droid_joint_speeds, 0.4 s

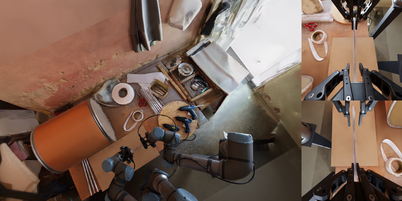R joints -30 -108 -102 -50 100 -40, 384 184 142, -5 26 -97, 98 19 0, 11. L joints -45 -76 -133 -74 70 126, 355 345 138, 9 -42 -91, -98 -20 0, 36. Camera 345 183 1400, 27 -10 -96, -34 -94 0

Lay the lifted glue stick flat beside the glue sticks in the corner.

[0.00, 0.00, 0.00, 0.00, 0.00, 0.00, 1.00, 0.00, 0.01, 0.00, 0.01, 0.00, 0.00, 1.00]
